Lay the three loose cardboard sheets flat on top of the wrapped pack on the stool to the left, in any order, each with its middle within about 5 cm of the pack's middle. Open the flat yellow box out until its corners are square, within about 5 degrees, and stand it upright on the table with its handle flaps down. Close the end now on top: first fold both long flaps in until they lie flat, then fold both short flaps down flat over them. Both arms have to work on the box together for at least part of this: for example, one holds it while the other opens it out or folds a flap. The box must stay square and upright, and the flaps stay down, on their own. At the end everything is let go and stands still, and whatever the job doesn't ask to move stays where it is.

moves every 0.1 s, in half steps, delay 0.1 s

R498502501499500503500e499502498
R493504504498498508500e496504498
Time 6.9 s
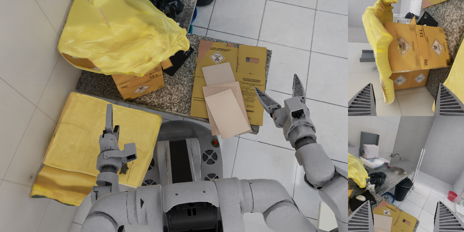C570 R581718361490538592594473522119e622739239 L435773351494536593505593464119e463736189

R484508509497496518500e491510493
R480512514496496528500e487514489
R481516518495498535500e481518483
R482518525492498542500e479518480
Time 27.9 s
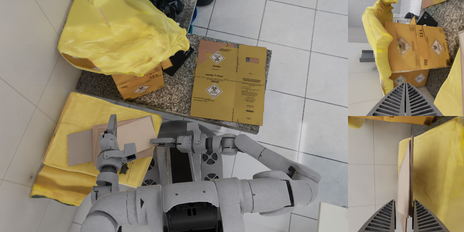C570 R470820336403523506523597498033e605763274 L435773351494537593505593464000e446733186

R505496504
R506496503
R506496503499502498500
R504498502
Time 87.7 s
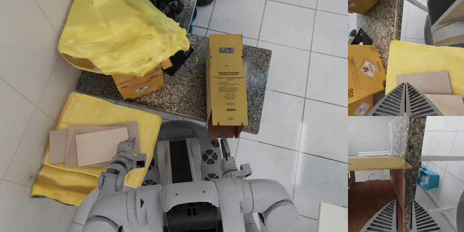C570 R557856351486525596499597475026e560762222 L447829343510573568492568428000e446753200

R501506525
R500506523
R501506518
R502506515
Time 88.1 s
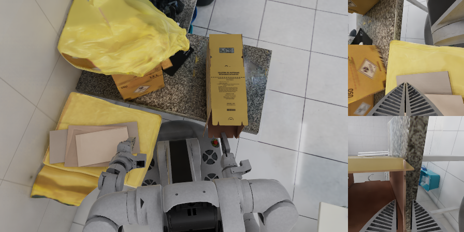C570 R557857355486524596499597475026e560764225 L447829343510573568492568428000e446753200

R502506515
R500504516
R500504516
R501504513
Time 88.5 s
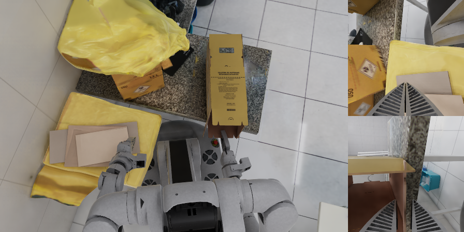C570 R557858358486524596499597475026e560765227 L447829343510573568492568428000e446753200

R502504511
R501504509
R501504509
R501504509
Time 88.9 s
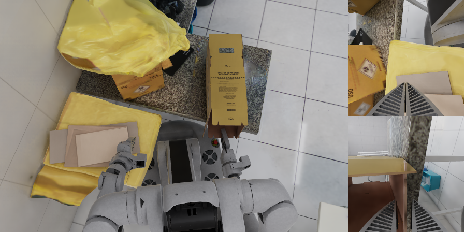C570 R557858360486524596499597475026e560766228 L447829343510573568492568428000e446753200

R502504508
R501504506
R500504507
R500504507
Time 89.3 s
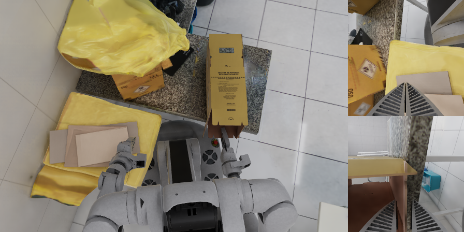C570 R557859362486524596499597475026e560767229 L447829343510573568492568428000e446753200

R500504507
R500504507500498500500
R500504507
R501504506
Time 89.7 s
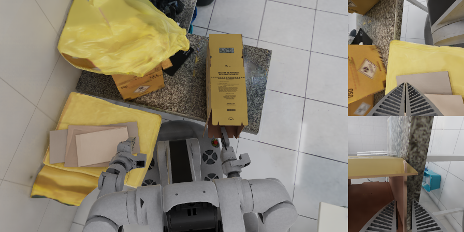C570 R557859363485524596499597475026e560767230 L447829343510573568492568428000e446753200

R501502506500500500492
R502502508500500500492
R501502506
R501502502500500500482
